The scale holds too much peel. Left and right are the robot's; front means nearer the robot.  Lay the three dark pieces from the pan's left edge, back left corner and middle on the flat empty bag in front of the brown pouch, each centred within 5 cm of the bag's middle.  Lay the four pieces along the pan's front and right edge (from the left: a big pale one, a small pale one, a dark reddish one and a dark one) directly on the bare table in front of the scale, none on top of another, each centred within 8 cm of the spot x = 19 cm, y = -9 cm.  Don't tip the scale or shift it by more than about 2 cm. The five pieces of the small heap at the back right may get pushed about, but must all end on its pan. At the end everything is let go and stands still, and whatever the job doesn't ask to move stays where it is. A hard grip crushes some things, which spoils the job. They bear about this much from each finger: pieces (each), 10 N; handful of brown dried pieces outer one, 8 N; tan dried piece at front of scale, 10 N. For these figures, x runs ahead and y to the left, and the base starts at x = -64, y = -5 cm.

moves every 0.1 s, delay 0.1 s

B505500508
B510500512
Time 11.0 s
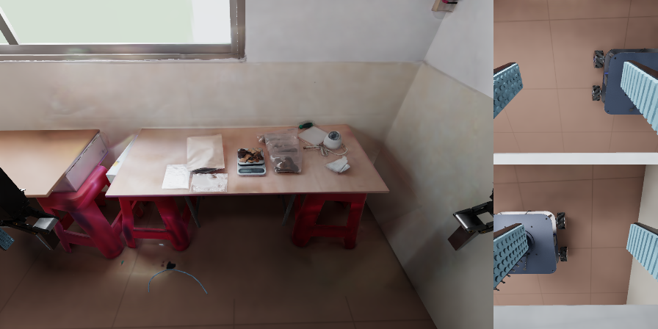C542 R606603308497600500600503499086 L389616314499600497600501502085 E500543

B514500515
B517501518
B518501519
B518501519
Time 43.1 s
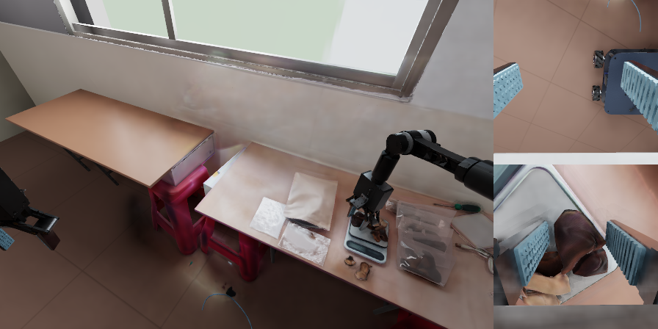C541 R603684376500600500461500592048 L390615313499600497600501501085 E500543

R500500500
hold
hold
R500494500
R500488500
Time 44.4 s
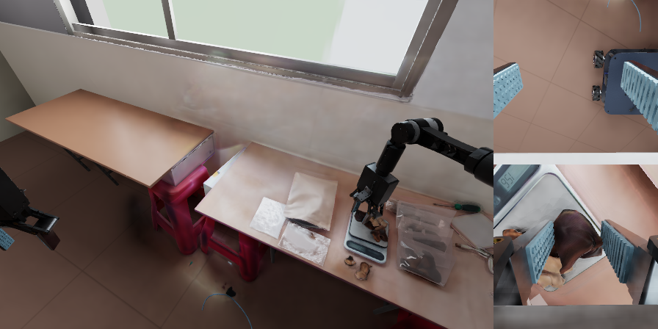C541 R603675376500600499461501592044 L390615313499600497600501501085 E500543

hold
R487502497500498500500
R454508487500496500500
R421513475499494500500
R406513465499491500500
R414509463501491500500
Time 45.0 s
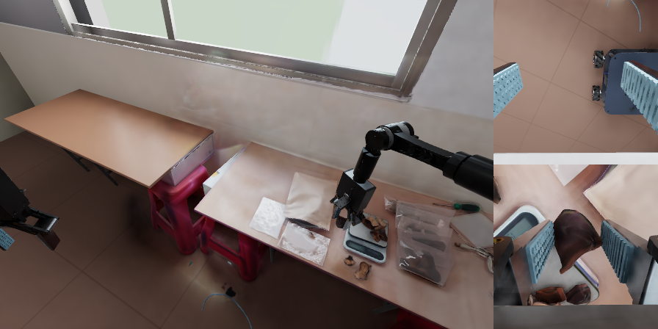C541 R577677373500600499455501589044 L389615315499600497600501502085 E500543

R443505473501494500500
R478502488
R497501498
hold
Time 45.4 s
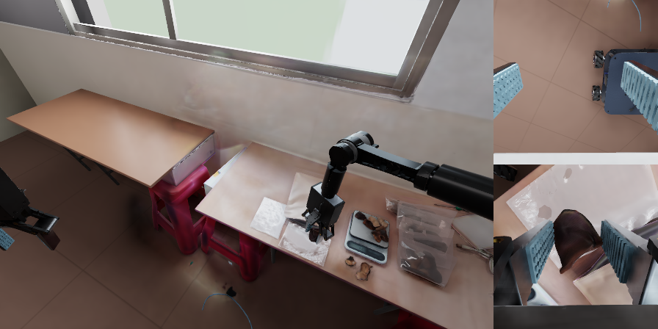C541 R559680359500600500449500586044 L390615313499600497600501501085 E500543

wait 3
R500506500
R500512500
R500514499
R499514499
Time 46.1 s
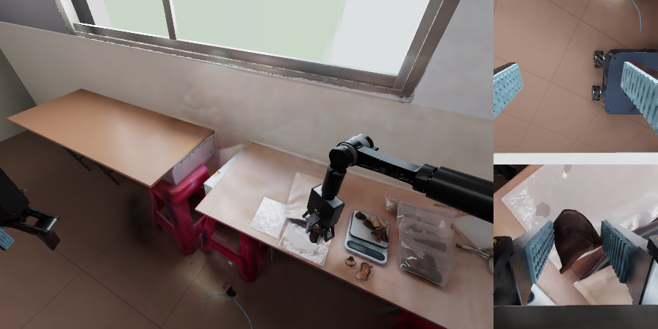C541 R560683360500600500450500587044 L390615313499600497600501501085 E500543

R500514500
R500513500
R500511500
R500505499500500500510
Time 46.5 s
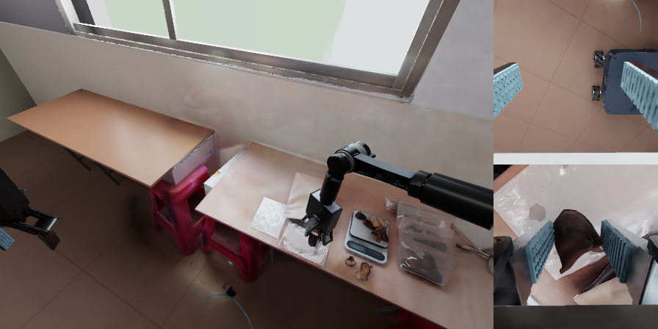C541 R560688360500600500450500587044 L390615313499600497600501501085 E500543

R499501499500500500510
R500500501500500500507
hold
hold
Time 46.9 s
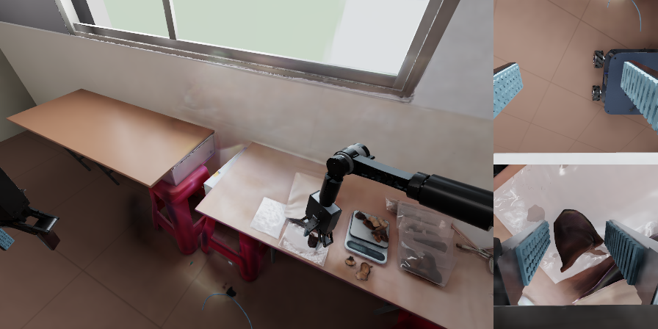C541 R560689359501600500450500587052 L390615313499600497600501501085 E500543

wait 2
R500494500
R500488500
R499487500
R501487500500500500492
R500486500500500500492
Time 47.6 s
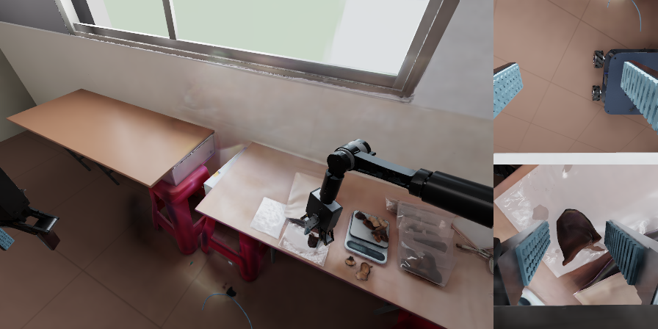C541 R560685359501600500449501586051 L390615313499600497600501501085 E500543

R500486500500500500494
R500486501
R501492501
R500498500
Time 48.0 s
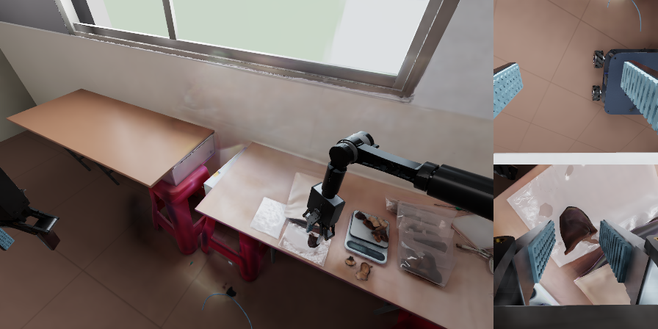C541 R560679359501600500449501586042 L390615313499600497600501501085 E500543

hold
hold
R504500502500503500500
R513500509500512500500
R526499518499522500500
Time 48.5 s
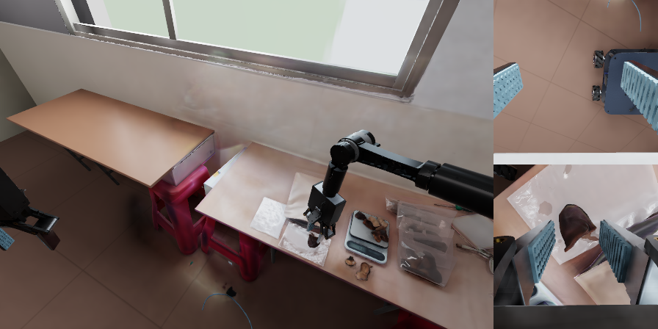C541 R561679360500600500454501589042 L390615313499600497600501501085 E500543

R537498524499530499500
R545497527500537499500
R551495528500541500500
R554494527500542500500
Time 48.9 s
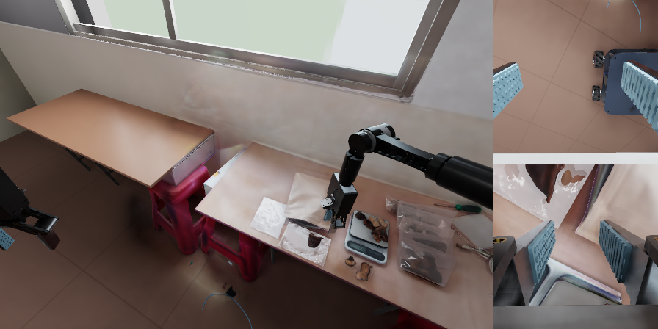C541 R578678370501600498502502600042 L390615313499600497600501501085 E500543

R554493524501542500500
R549492519501539500500
R543493515501532500500
R533494510501524500500
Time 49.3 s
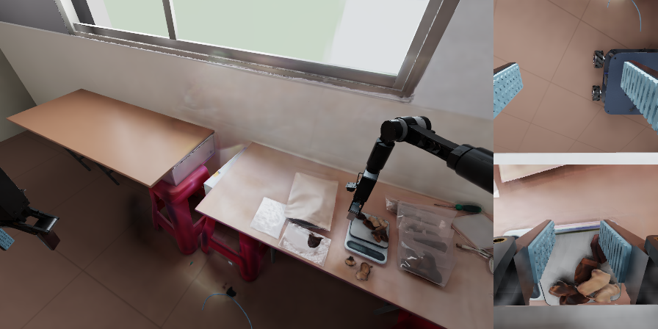C541 R600675380501600499560500580042 L390615313499600497600501501085 E500543

R519496505500514501500
R507499502500505500500
hold
hold
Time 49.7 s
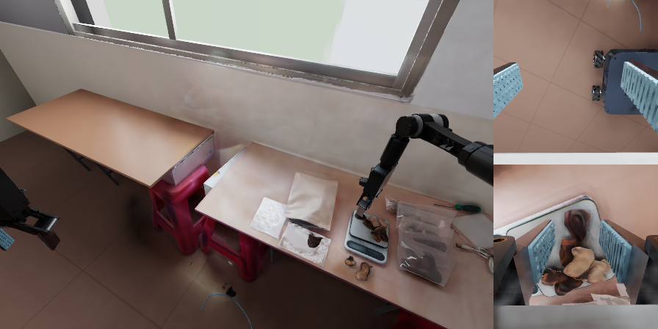C541 R608674382500600499574500567042 L390615313499600497600501501085 E500543

hold
hold
R500506500
R500512500
R500513501500499500500
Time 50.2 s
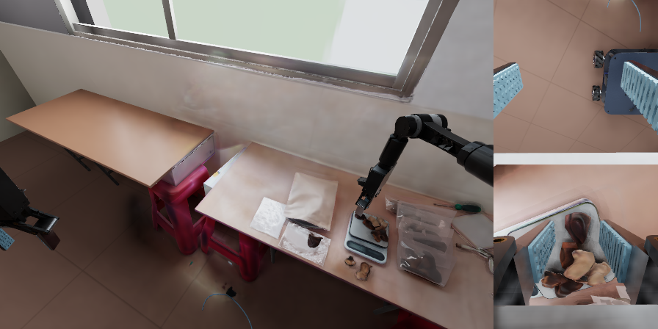C541 R608675382500600500574500567042 L390615313499600497600501501085 E500543

R499514500
R499514500
R500513500
R500511500500499500500
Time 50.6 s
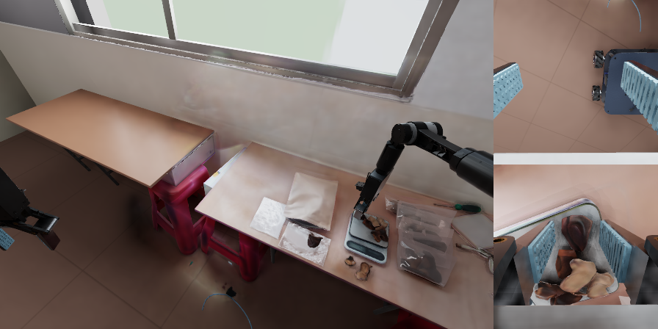C541 R608681383501600500573500568042 L390615313499600497600501501085 E500543

R499507500
R499503500500500500489
R500501500500500501489
R500500500500500500492
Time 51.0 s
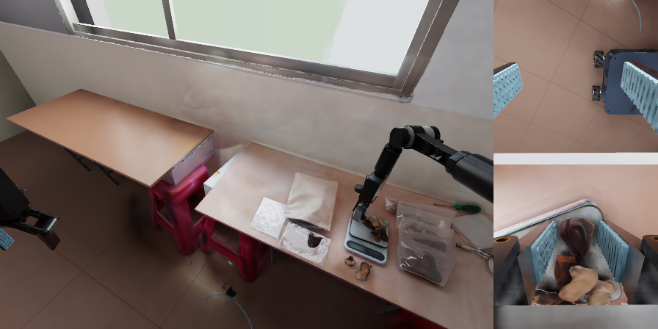C541 R608683382500600500573500569035 L390615313499600497600501501085 E500543

R500500500
hold
hold
R501494500
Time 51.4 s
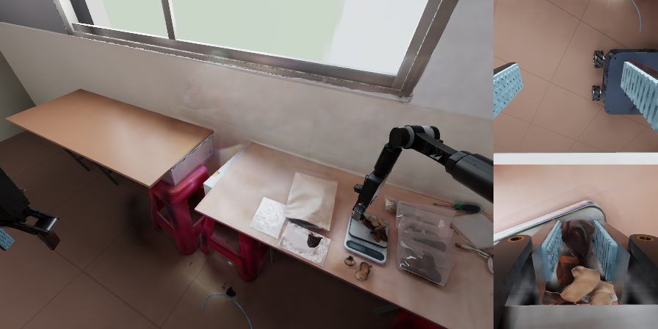C541 R607683383500600500573500569030 L390615313499600497600501501085 E500543

R500489500
R500486500
R500486500
R500486500
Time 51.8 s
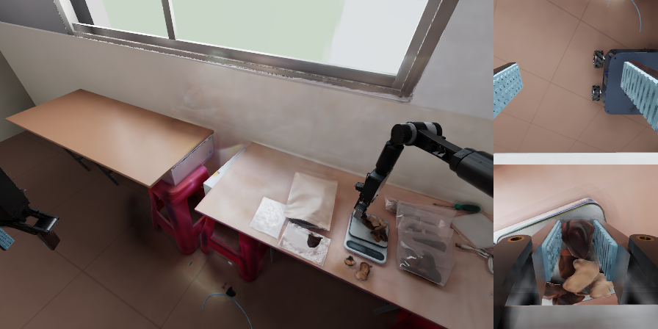C541 R607680382500600499573500569030 L390615313499600497600501501085 E500543

R500486500
R500489500
R500495500
hold
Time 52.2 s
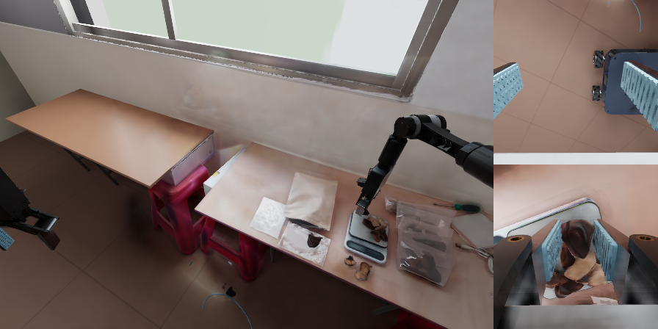C541 R607675382500600500573500569030 L390615313499600497600501501085 E500543

hold
hold
R491501498500498500500
R468505492499492500500
R441509483499486500500
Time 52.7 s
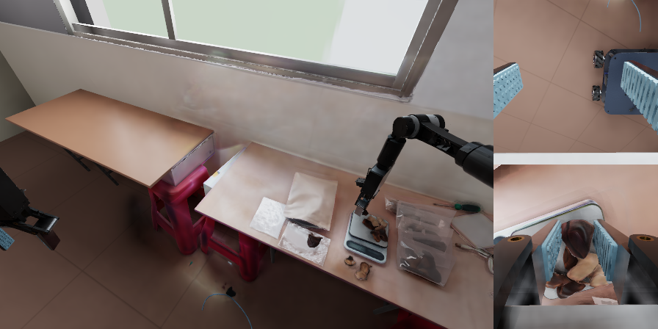C541 R605674382500600500571500571030 L390615313499600497600501501085 E500543

R420511474499481499500
R411511464499478499500
R410508457500478501500
R421505456501480501500
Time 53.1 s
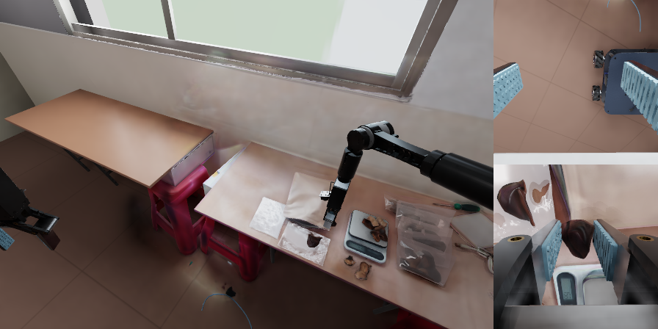C541 R575678372501600499552500586030 L390615313499600497600501501085 E500543

R439502462501484501500
R463500475500490501500
R486500490500496500500
R498500499
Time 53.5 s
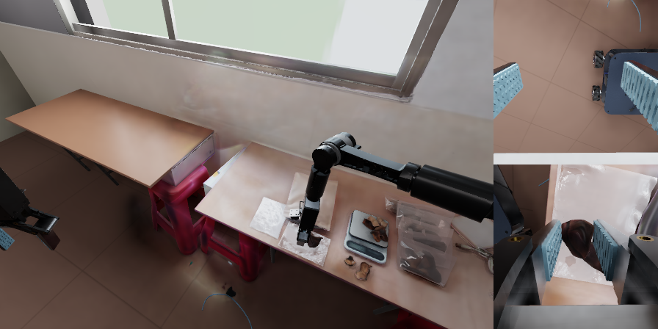C541 R548679356500600500529500596030 L390615313499600497600501501085 E500543

hold
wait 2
R500506500
R500512499
R500514499
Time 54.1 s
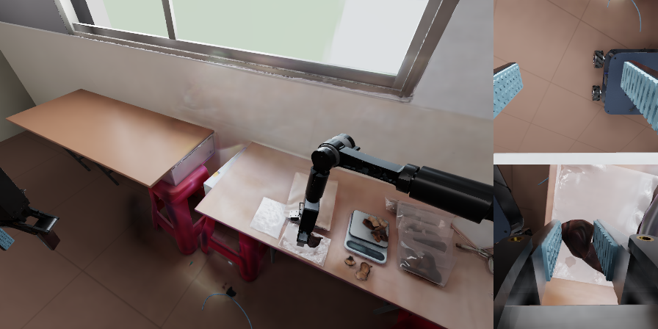C541 R548681356500600500529500596030 L390615313499600497600501501085 E500543

R500514500
R500514500
R499513499500499500500
R499510499
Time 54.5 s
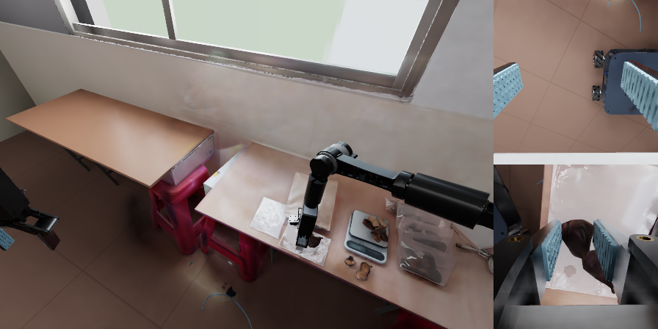C541 R548687356500600500529500596030 L390615313499600497600501501085 E500543

R500505500500499500510
R500501500500500500510
R500500500500500500507
hold
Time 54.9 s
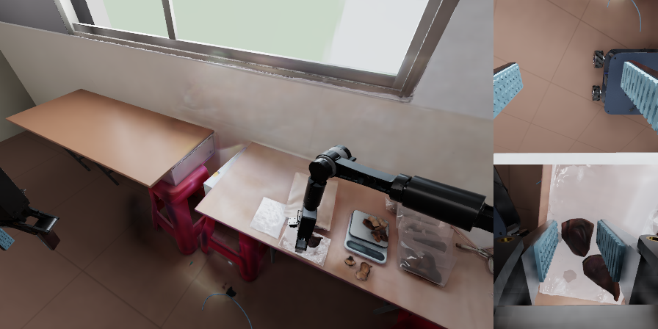C541 R548689356500600500528500596037 L390615313499600497600501501085 E500543

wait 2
R500494500
R500488500
R500487500
R500486500500500500496
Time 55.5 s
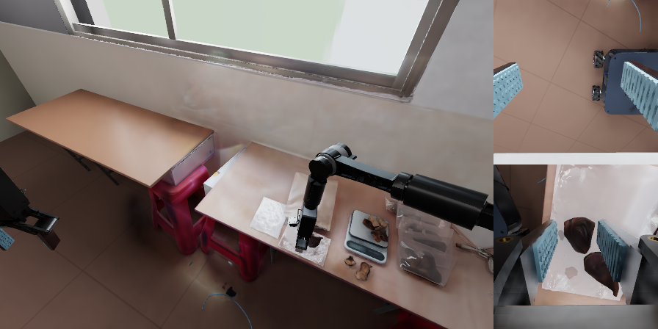C541 R548686355501600500528500596038 L390615313499600497600501501085 E500543

R500486500
R501486500
R501486500
R500492501
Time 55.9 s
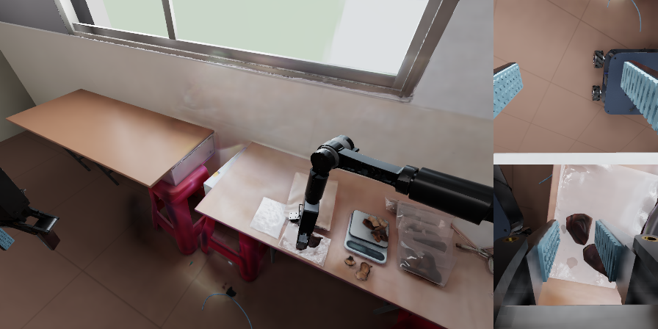C541 R548680355501600499528500596034 L390615313499600497600501501085 E500543

hold
hold
hold
R517500509500504500500
R559499532499514499500
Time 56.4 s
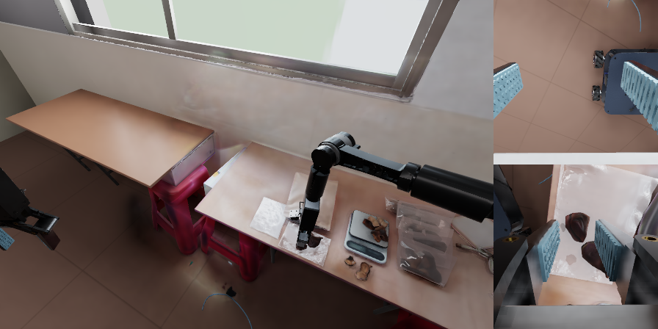C541 R549679356500600499529500596034 L390615313499600497600501501085 E500543

R606495551499524499500
R630488551500529500500
R624485538501526500500
R583488520501517501500
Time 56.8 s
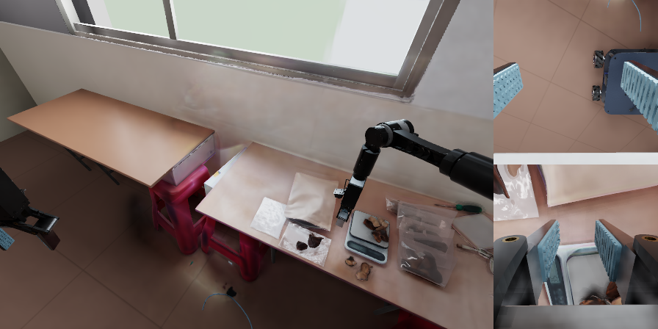C541 R586676372501600498555501583034 L390615313499600497600501501085 E500543

R533495507501507501500
R506499501
hold
hold
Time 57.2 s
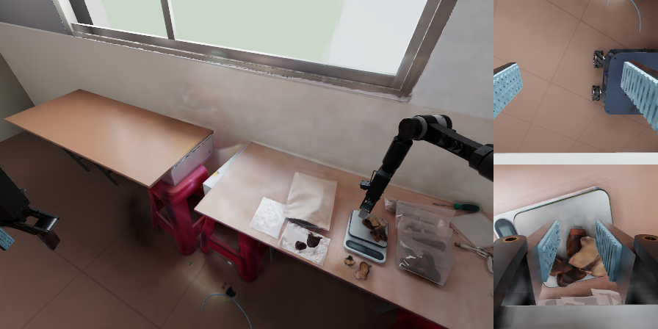C541 R605672382500600500566500575034 L389615315499600497600501502085 E500543

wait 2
R500505500
R500509501500501500500
R500509500
R499508500
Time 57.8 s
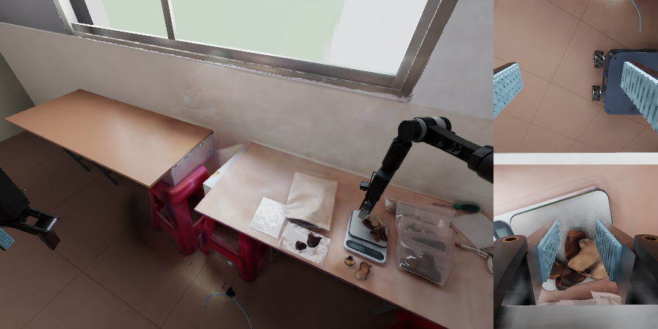C541 R608675378500600500568500573034 L390615313499600497600501501085 E500543

R500507500
R500507500500501500500
R500506500
R500505500
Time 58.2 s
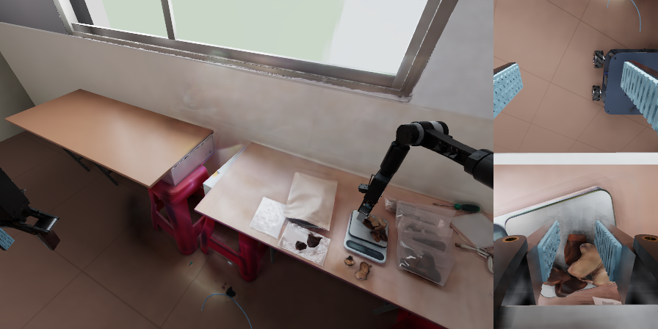C541 R608678378500600500569500573034 L390615313499600497600501501085 E500543

R500505500
R500505500
R500504500
R500503500
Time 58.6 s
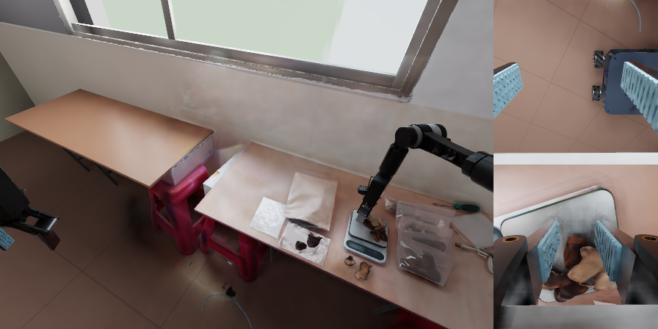C541 R608680378500600500569500573034 L390615313499600497600501501085 E500543

R500503500
R500503500
R500503500
R500503500
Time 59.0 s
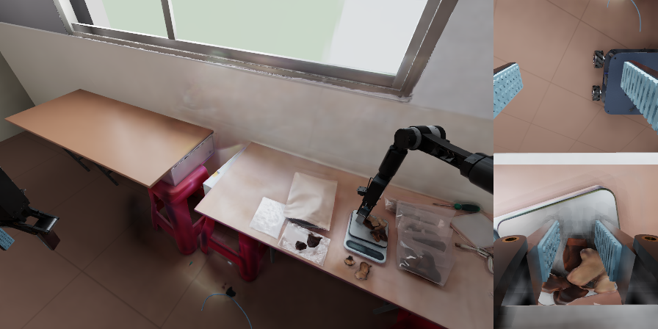C541 R608681378500600500569500573034 L390615313499600497600501501085 E500543

R500503500
R500502500500501500500
hold
R500501499
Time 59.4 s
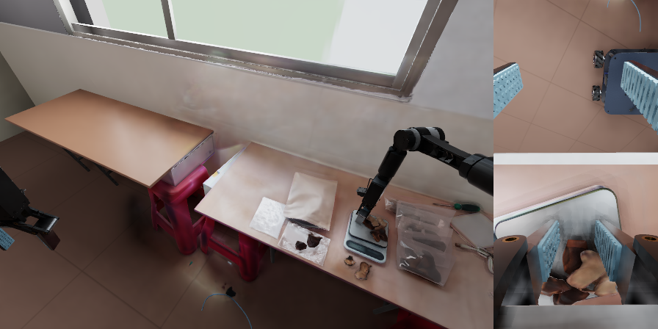C541 R608682378500600500569500572034 L390615313499600497600501501085 E500543

R501500498
R502500498
R502500498
R502500499
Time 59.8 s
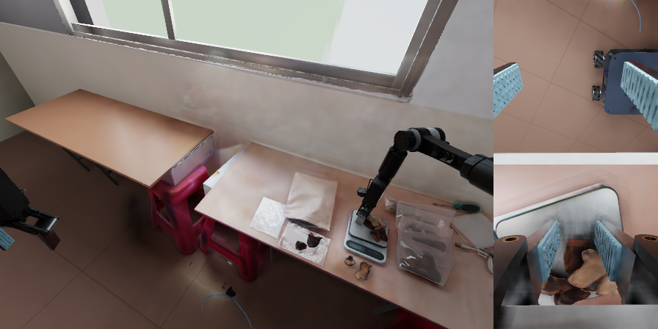C541 R608682378500600500569500572034 L390615313499600497600501501085 E500543

R502500499
hold
hold
hold
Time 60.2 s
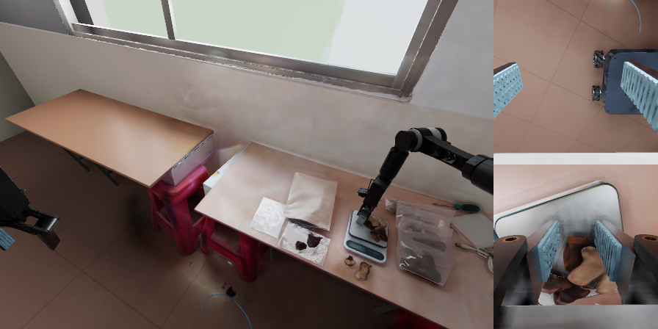C541 R609682377500600500569500572034 L390615313499600497600501501085 E500543

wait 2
R502502498
R504503496
R503502497500500500488
R501500499500500500488
R500500500500500500493
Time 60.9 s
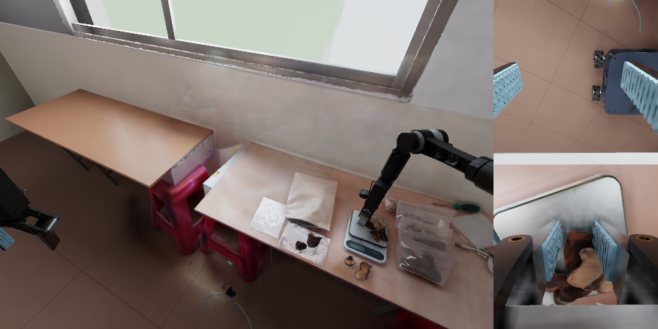C541 R609683376499600500569500572025 L390615313499600497600501501085 E500543

hold
hold
hold
R495499502
R490499503
